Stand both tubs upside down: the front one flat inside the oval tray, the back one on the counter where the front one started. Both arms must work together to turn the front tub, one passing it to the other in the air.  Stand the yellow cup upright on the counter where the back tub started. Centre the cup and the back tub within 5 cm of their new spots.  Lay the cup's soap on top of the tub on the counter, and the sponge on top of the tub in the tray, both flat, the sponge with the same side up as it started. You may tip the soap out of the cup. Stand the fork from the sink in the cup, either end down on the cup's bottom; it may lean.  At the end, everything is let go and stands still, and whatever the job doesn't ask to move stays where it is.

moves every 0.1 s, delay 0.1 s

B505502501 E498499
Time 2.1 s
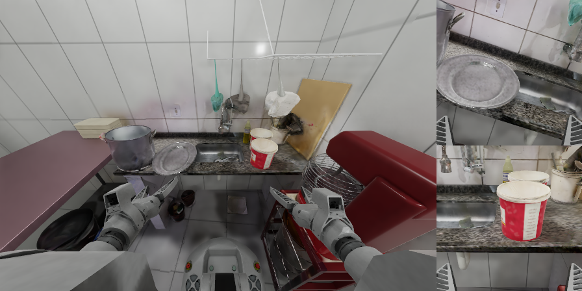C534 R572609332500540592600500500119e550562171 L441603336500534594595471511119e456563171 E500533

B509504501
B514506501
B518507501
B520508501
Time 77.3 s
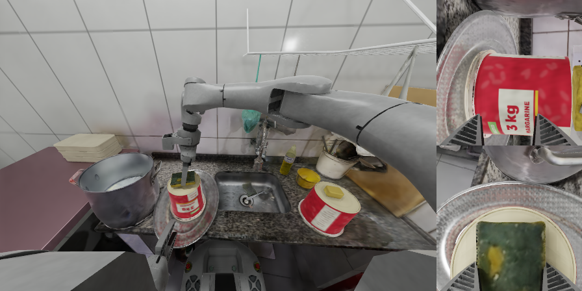C533 R459611348478597489479506598065e548528324 L457632307503530595501405530055e398557196 E500533

R500505503
R500507501
R500508500
R500508500e498496499
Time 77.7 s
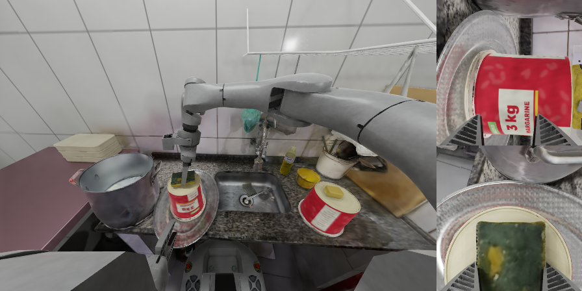C533 R459612349478597490479506598065e548527324 L457632307503530595501405530055e398557196 E500533

R500506500e498495500
R499500504
R499500503
R500501502
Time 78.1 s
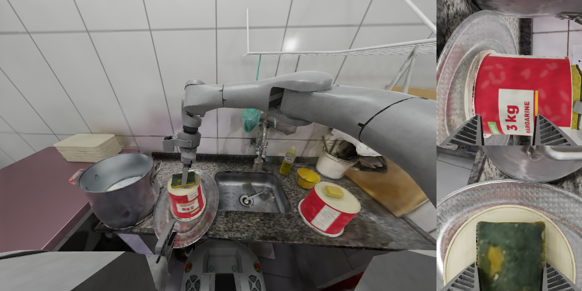C533 R459613349478597490479506598065e548526324 L457632307503530595501405530055e398557196 E500533

R500502501
hold
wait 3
R500500500500500499527
R500500500500500499527
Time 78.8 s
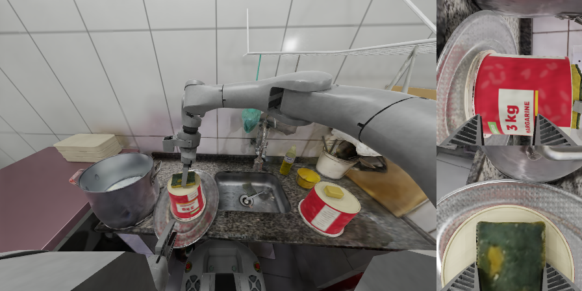C533 R459614349479597490479506598071e548526324 L457632307503530595501405530055e398557196 E500533

R500499501500499500520
R501499501500500500505
hold
hold
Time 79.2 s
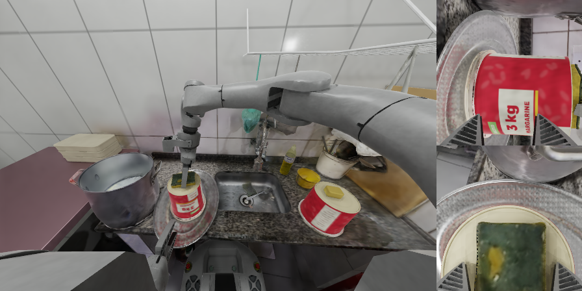C533 R459614349479597490479506598090e548526324 L457632307503530595501405530055e398557196 E500533

hold
R504483502
R508467503500500499500
R520471507503499496485
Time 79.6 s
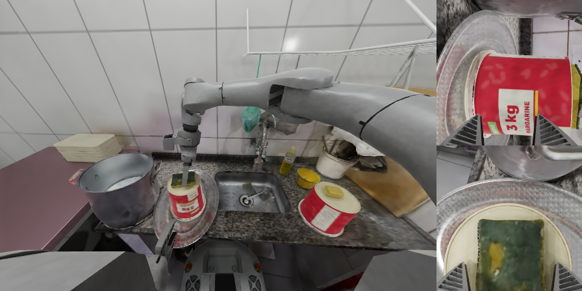C533 R461608349480597490479506598090e549523324 L457632307503530595501405530055e398557196 E500533

R529484510505498492485
R535492512506498490492
R535495512507497490484e506473498
R536500511507497490484e506474497
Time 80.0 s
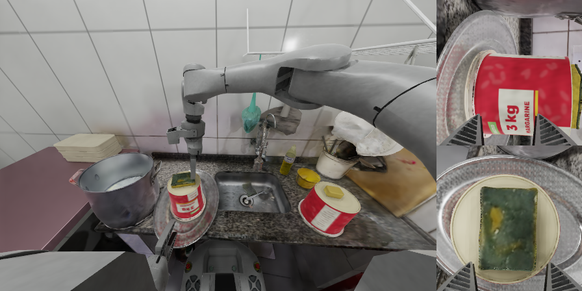C533 R474605353492600497477502597067e551514324 L457632307503530595501405530055e398557196 E500533

R534500513507497490492
R523499508504498493500
R524503507504498493487
R531508507506497493486
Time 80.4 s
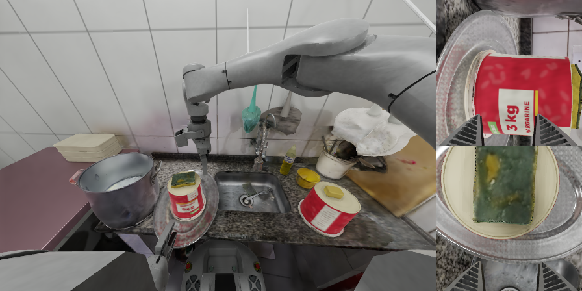C533 R485605357504600504473497596052e553507323 L457632307503530595501405530055e398557196 E500533

R536509509507497492492e511486498
R526506507504498494500e506487498
R521508506504497497491
R525516504505495497491
